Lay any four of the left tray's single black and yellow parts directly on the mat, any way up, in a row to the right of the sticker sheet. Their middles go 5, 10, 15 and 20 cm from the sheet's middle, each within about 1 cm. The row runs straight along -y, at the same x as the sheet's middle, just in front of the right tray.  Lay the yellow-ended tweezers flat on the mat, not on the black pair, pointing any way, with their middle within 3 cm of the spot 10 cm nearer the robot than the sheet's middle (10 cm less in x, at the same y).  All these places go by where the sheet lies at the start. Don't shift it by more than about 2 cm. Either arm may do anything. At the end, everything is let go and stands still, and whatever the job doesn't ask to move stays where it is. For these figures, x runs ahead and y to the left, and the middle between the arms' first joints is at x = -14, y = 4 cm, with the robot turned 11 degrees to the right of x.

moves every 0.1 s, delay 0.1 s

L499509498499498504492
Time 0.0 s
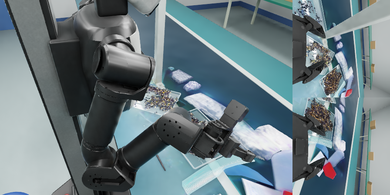C538 R580650374566560545557499417093e464639347 L501651524580560505507499400093e381611474

L499517495498496509492
L501526489497495514477e515520535
L502532487496494517480e532536542
L501536487496494519470
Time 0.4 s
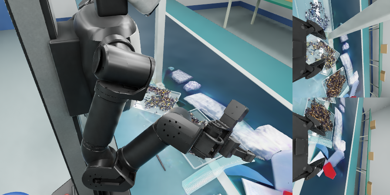C538 R580650374566560545557499417093e464639347 L498662522568573509516497401078e385616482

L504532489497494518478
L508517493498497510487e521503551
L498527497497494516479e522495560
L495538494496491522483e526487570
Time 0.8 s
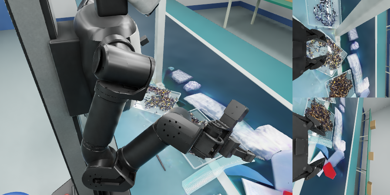C538 R580650374566560545557499417093e464639347 L500672517553584509522497403051e399625497

L492548490494489528471e534481578
L487557487493488533479e543479577
L481552491495490530481e539481561
L482538495498495522489e529485539
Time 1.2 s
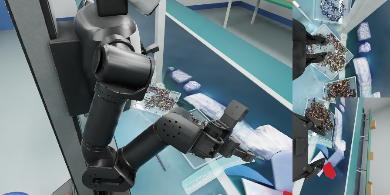C538 R580650374566560545557499417093e464639347 L501685513530595507535496406022e408622517

L492517497499499509494
L499504499
hold
hold
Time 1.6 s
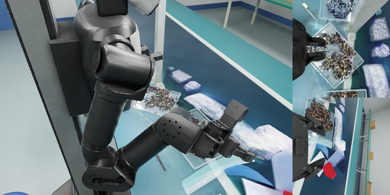C538 R580650374566560545557499417093e464639347 L497692512516598507538500407014e414618525

hold
L501502500500498500500
L502504500500496500500
L502505500500495500500e500495505
L502504500500495500500e500491509
L499504501
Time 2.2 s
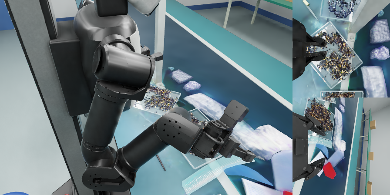C538 R580650374566560545557499417093e464639347 L499693513516598507544499410014e414618526

L499506500
L500506501
L501505500e503493508
L502504500e504492510
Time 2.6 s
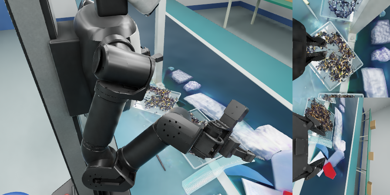C538 R580650374566560545557499417093e464639347 L499695513516598507545499411014e414617527

L501505502
L502505501
L502505501
L502505500
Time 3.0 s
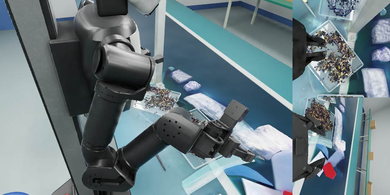C538 R580650374566560545557499417093e464639347 L499697513516598508545500410014e416615529

L501505500e503496505
L502505500e504495506
L501504502
L501505500
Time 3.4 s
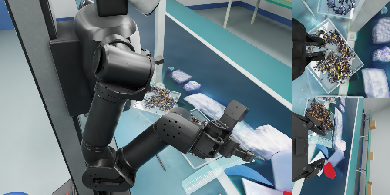C538 R580650374566560545557499417093e464639347 L500699513516598507545500410014e417615530

L501505501
L500505500
L500504500
L500504500
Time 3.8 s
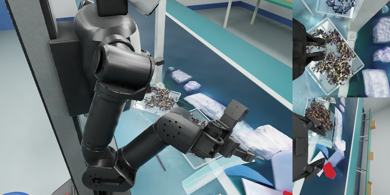C538 R580650374566560545557499417093e464639347 L500701513516598508545500410014e417615530

L500503500
L500503500
L500503499
L500503500e501497503
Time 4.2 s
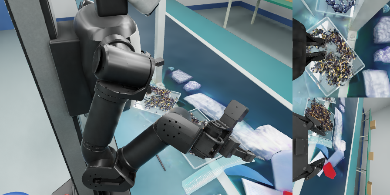C538 R580650374566560545557499417093e464639347 L500702513516598508545500411014e417616530

L500503500e501497504
L499502501
L500500500
hold
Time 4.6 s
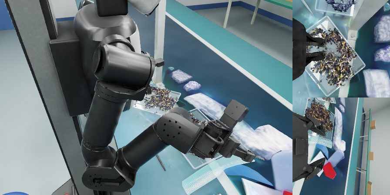C538 R580650374566560545557499417093e464639347 L500703513516598507544499410014e418615531

hold
hold
L500500500500500500486
L500500500500500500486
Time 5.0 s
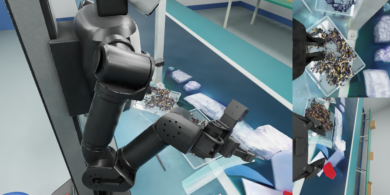C538 R580650374566560545557499417093e464639347 L500703513516598507544500410012e418615531

L500500500500500500492
L500500500500500500494
L500500500500500500494
L500500500500500500494
L500492500
L500484500
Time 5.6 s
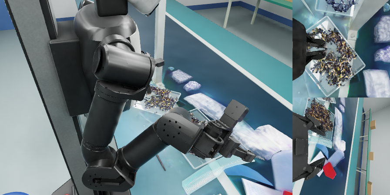C538 R580650374566560545557499417093e464639347 L500703513516598507544500410006e418615531

L502467488500508499494
L503455476500515499494
L507468463500522498494
L509488456500526497494e527501509
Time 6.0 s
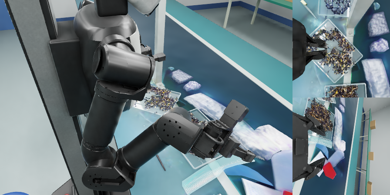C538 R580650374566560545557499417093e464639347 L501690506517598504531499405006e420612534

L506499450500528498494e532510503
L505501451500528499494
L507502449499528499494
L508502449499528498494
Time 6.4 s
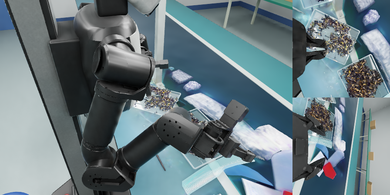C538 R580650374566560545557499417093e464639347 L503688486519598497492498400006e433616535

L508502449499527498494e544515490
L508502449499527498494e548510490
L506502451500528498494
L506502449500528498494
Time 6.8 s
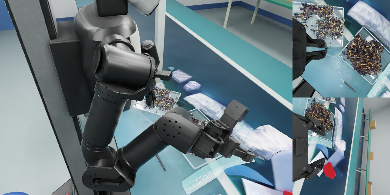C538 R580650374566560545557499417093e464639347 L506689466519597488455498411006e450623529

L507502449500528498494
L507502449500528499494e555500476
L506501460500522499494e546494483
L505500474501517498494
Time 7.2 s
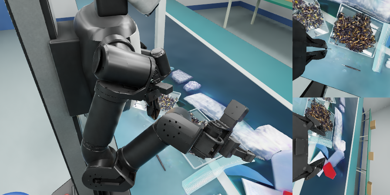C538 R580650374566560545557499417093e464639347 L509690445515597481424499434006e469627519

L502501487500509499494
L501500495
Le503496504
Le503496504
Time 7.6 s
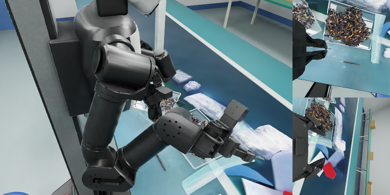C538 R580650374566560545557499417093e464639347 L510690440514597479417500444006e475627516

hold
hold
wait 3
L503502491
L507504482
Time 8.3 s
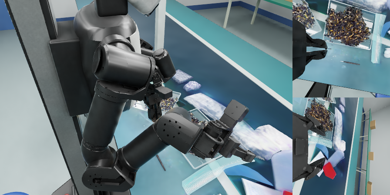C538 R580650374566560545557499417093e464639347 L510691440514597479417500444006e477626515

L514507468e528496479
L518509459e535493472
L518515459501500500494
L516522461
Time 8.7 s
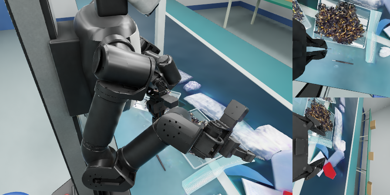C538 R580650374566560545557499417093e464639347 L516694427514597479418500443006e486625507

L509521474
L503517487e512493493
L500513496e513488504
L502508503
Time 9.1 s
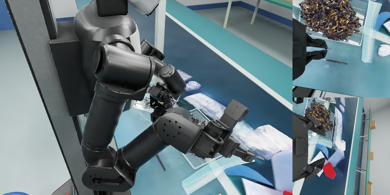C538 R580650374566560545557499417093e464639347 L519701417513597479418498443006e490626499

L501506503
L501504501
L501502501500500500514e507492503
L501501500500500500509e507492503
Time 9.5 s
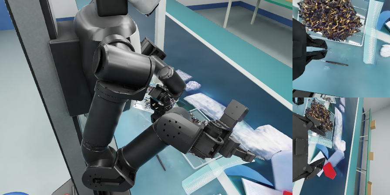C538 R580650374566560545557499417093e464639347 L519703417513597479418499443007e492624499

L501500502501500499506
hold
hold
hold
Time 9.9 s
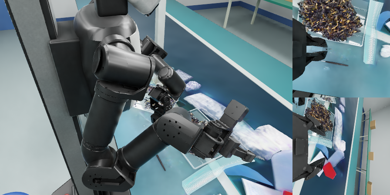C538 R580650374566560545557499417093e464639347 L519704418514597480418500443014e494622500

L500491501
L499482502
L498466514500498500500
L495454526500497500500e504479530
L493467543501493499500e492480545
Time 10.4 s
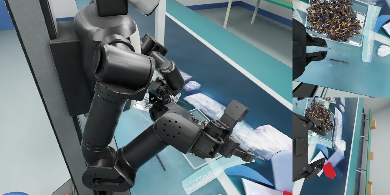C538 R580650374566560545557499417093e464639347 L517696419512597480419498442014e494621503

L491484556502491499500
L484497563502490501500
L485499562501489501500
L484500562501488501500
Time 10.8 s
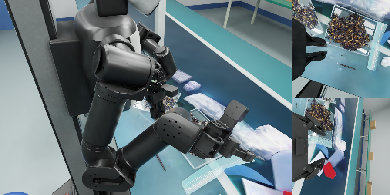C538 R580650374566560545557499417093e464639347 L512687443515597483427499432014e484613524

L485499562501488501500
L484500562501489501500
L485500562501489500500
L484499562502488501500
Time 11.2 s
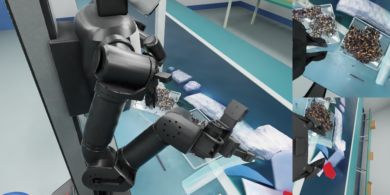C538 R580650374566560545557499417093e464639347 L506687468516598486438499421014e463605540

L483499563502488501500
L484500563502488501500e448463517
L483500563502489501500e452461512
L485511558501489501500
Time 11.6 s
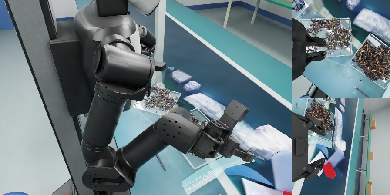C538 R580650374566560545557499417093e464639347 L499687492516598490452499412014e444591549

L485521556502490501500
L488525533501494501500
L492524512501497501500
L496514500
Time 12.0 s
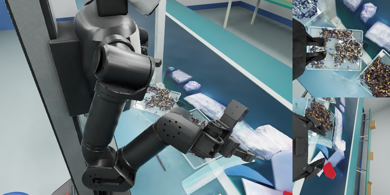C538 R580650374566560545557499417093e464639347 L495693510517598494461501408014e433582551

L498505499
hold
hold
L502502500
L503503500500499500500
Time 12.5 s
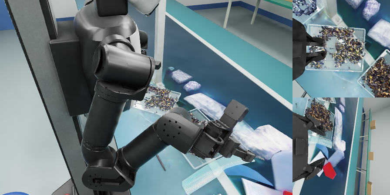C538 R580650374566560545557499417093e464639347 L494697510516598493462500407014e434583550

L504504499500498500500
L504504499500497500500
L503503499
L502504499
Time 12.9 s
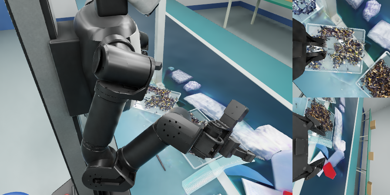C538 R580650374566560545557499417093e464639347 L496698509517598494464500407014e435585550

L503504499
L503505499
L503505500
L501505500
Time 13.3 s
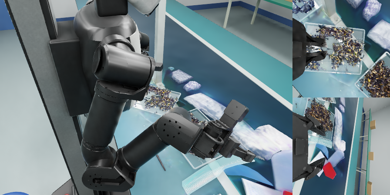C538 R580650374566560545557499417093e464639347 L498700509517598494465500406014e436587550

L499505500
L499506499
L499504499
L499503499
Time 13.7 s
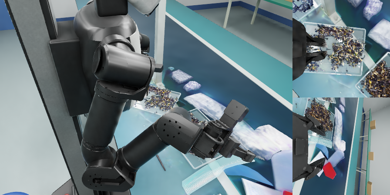C538 R580650374566560545557499417093e464639347 L498702509517598494465500406014e437588550

L499503500
L499503500
L500503499
L500503499
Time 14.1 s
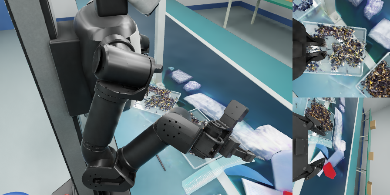C538 R580650374566560545557499417093e464639347 L498702509517598494465500406014e437588550

L500503499
L499503500
L499503500
L500500500
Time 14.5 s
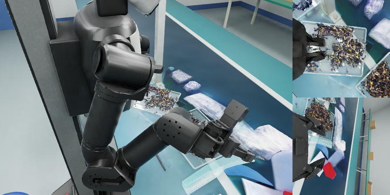C538 R580650374566560545557499417093e464639347 L498703509517598494465500406014e437589549

hold
L500499500
L499499500
hold
L500499500500500500486
L500499500500500500486
L500499500500500500492
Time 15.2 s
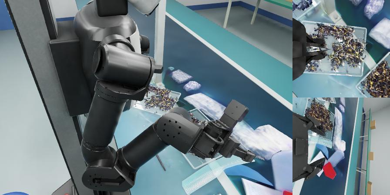C538 R580650374566560545557499417093e464639347 L498703509517598494465500406007e437589550

L500499501500500500494
L500500501500500500494
L500500500500500500494
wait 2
L500492500
L500483500
L506466488500502498494
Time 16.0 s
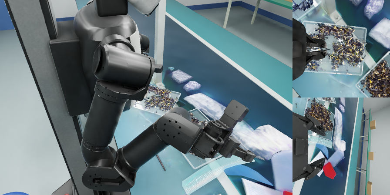C538 R580650374566560545557499417093e464639347 L497701509516598493465499406006e437588550

L510453475499504497494
L518467455497507495494
L523488444497509494494
L520499432495510495494
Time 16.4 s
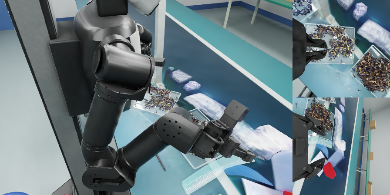C538 R580650374566560545557499417093e464639347 L502688497520598491459500409006e440588549

L520501432495510495494
L519502432495510496494e532551475
L519502433495510496494e531551469
L520502432494509495494
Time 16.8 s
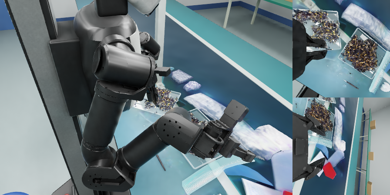C538 R580650374566560545557499417093e464639347 L510688470525595482446498416006e454606542

L520502433495509495494
L518502433496510496494
L519502434496510495494
L519502435496510495494
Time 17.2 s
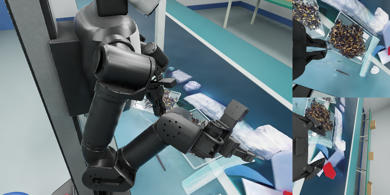C538 R580650374566560545557499417093e464639347 L519689443529592473436497424006e467620527

L517502434495510496494
L519502433495509496494
L518502435496509496494
L518503435496510495494
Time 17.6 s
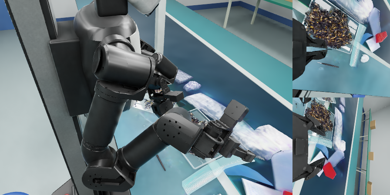C538 R580650374566560545557499417093e464639347 L527690417531588463426498433006e480627511

L519503435496510495494
L517517441497508496494e519502456
L517529446498506497494e513502458
L506531469500504499494
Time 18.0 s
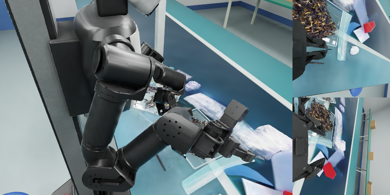C538 R580650374566560545557499417093e464639347 L536694391532583454418500443006e490628494

L501524487
L501514499
L499505500
L500500499
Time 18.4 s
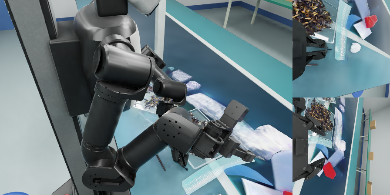C538 R580650374566560545557499417093e464639347 L537702386531583454416501445006e491628488

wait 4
L500502500499499501494
L500504500
L500505501
L499504501
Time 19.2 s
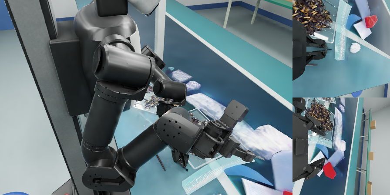C538 R580650374566560545557499417093e464639347 L538702385531583453417500444006e491628488

L499503501500500500514
L499502500500500500508
L499501501500500500506
hold
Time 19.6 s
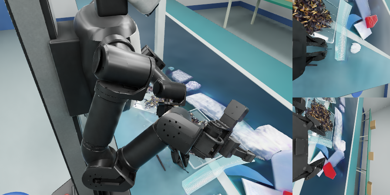C538 R580650374566560545557499417093e464639347 L538703385531582453417500444013e491628488

hold
hold
L499492501
L499483502
L496465513501501501500
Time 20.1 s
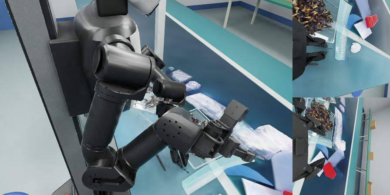C538 R580650374566560545557499417093e464639347 L537701386531583453417500445014e491628489

L494452525502503501500
L495463542504506500500
L492481554506509500500
L489494562508510501500
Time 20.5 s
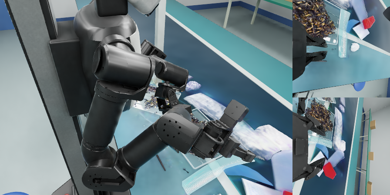C538 R580650374566560545557499417093e464639347 L532688398525586455413500451014e492624498

L487497562508510501500
L486500563508510501500
L486500564509510501500e498462546
L486500564509510502500e496458544
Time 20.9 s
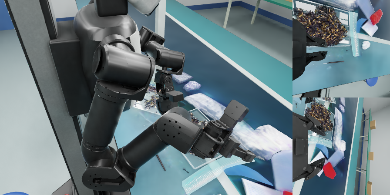C538 R580650374566560545557499417093e464639347 L525687423516591461407501464014e491613516

L487499564508510501500
L485500564509510501500
L483500564509511502500
L484500562508511502500
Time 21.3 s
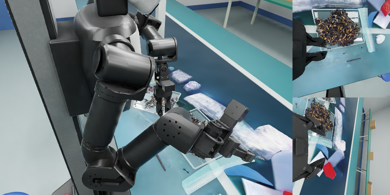C538 R580650374566560545557499417093e464639347 L519687448508595470402502479014e487597533

L483501564509510502500
L483513560508509503500
L484524555507508502500e474486517
L488527535505504502500e484502508
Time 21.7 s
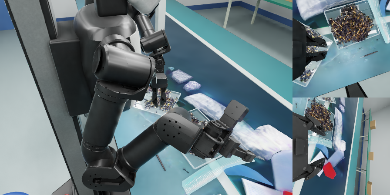C538 R580650374566560545557499417093e464639347 L514690471503598479400502495014e479584543

L491525513
L498513501
L499505501
hold
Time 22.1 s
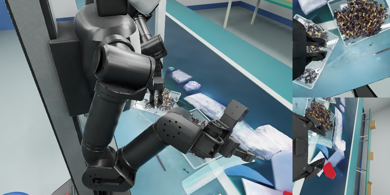C538 R580650374566560545557499417093e464639347 L511698478500598482400499497014e475586544

hold
L501501498
L502503497
L502504496
L502504496
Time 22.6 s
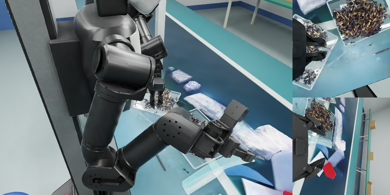C538 R580650374566560545557499417093e464639347 L511699477500598482400500497014e476586544

L501502498
L501502499
L501503498
L501504497
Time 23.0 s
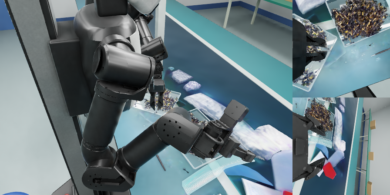C538 R580650374566560545557499417093e464639347 L511700476500598482400500497014e477587543

L501504498
L501504500
L500505500
L500505500
